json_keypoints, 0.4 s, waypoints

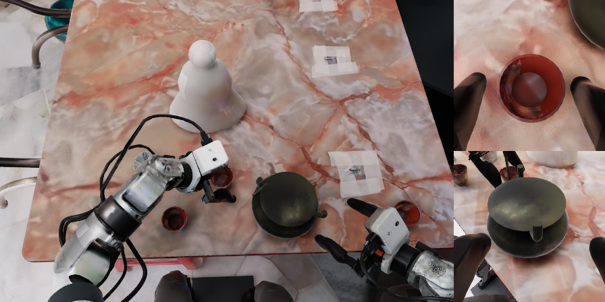R 213 -209 446, 65 62 -43, 69 -72 0, 75. L 329 -10 360, 20 -61 -77, -94 -34 3, 73. Camera 76 -11 1059, 41 -1 -91, -3 -100 0
{"right": {"points": [134.7, -283.4, 498.0, 180.2, -174.3, 446.1, 245.6, -243.1, 445.7]}, "left": {"points": [305.4, 63.1, 452.2, 285.5, -25.6, 361.1, 372.8, 6.4, 358.4]}}

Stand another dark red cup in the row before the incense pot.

{"right": {"points": [134.6, -283.2, 498.1, 179.9, -174.1, 446.0, 245.6, -243.3, 445.7]}, "left": {"points": [305.0, 63.5, 451.6, 303.5, -18.3, 359.8, 353.8, 0.1, 358.2]}}
